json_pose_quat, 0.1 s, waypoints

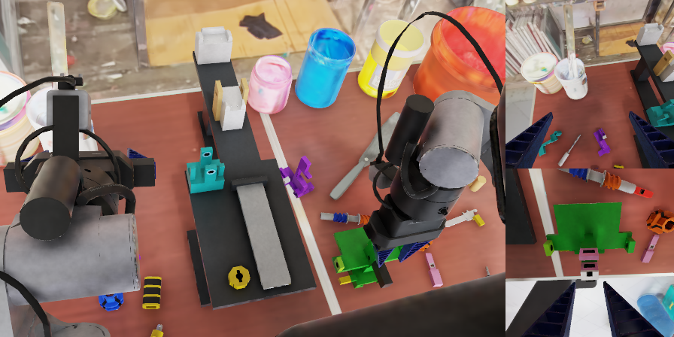R 255 -210 114, -11 0 -99, -1 -100 0, 38. L 440 229 280, 81 -10 -57, -14 -99 -3, 103. Camera 38 198 856, 49 -26 -83, -28 -95 14
{"right": {"position": [0.255, -0.210, 0.114], "rotation": [0.002, -0.998, 0.007, 0.055], "gripper": 0.038}, "left": {"position": [0.440, 0.229, 0.280], "rotation": [0.019, 0.884, -0.067, 0.462], "gripper": 0.103}}

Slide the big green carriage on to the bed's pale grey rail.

{"right": {"position": [0.255, -0.209, 0.107], "rotation": [0.002, -0.998, 0.008, 0.063]}}
